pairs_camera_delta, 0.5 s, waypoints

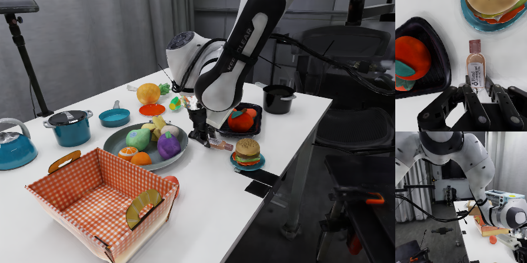R 38 27 839, 23 67 71, -53 69 -49, 31. Camera 458, -3 -87 -49

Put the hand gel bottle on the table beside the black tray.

position x=+2 y=-3 z=-5 rotation rx=+0.5 ry=+0.3 rz=-0.1 grip=-31
